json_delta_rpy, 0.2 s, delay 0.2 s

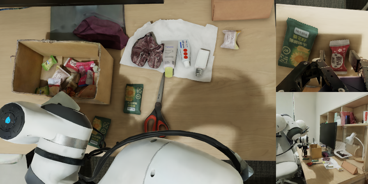R 556 444 17, 0 0 -100, 9 100 0, 49. Camera 469 132 868, 19 12 -97, -14 -98 -15

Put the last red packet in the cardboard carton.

{"arm": {"grip": 0.56}}
